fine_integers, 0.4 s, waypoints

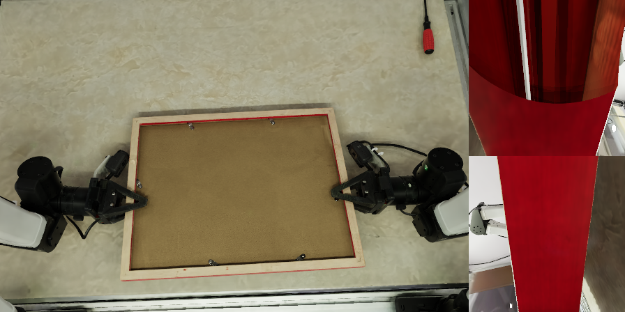R 235 -196 61, -1 100 -6, -19 -6 -98, 19. L 231 189 61, -7 -100 -5, 19 -6 98, 19. Camera 141 9 758, 25 -1 -97, -4 -100 0
23520,-19592,6147,-16230,1466,1580,1945,23065,18939,6074,16198,1020,-2012,1896

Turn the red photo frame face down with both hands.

24017,-19621,6257,-16284,1168,913,620,24073,18861,6142,16321,1014,-1227,712
